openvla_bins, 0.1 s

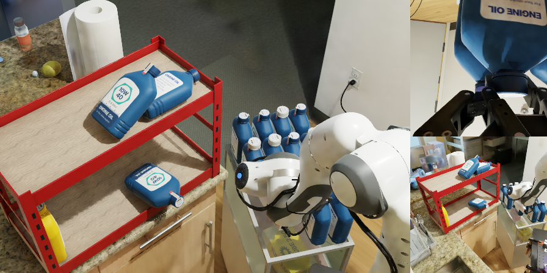R 353 174 1560, 76 21 61, -36 -65 67, 37. Camera 1315, 0 -70 -72

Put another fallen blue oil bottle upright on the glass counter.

128 128 128 128 128 128 0
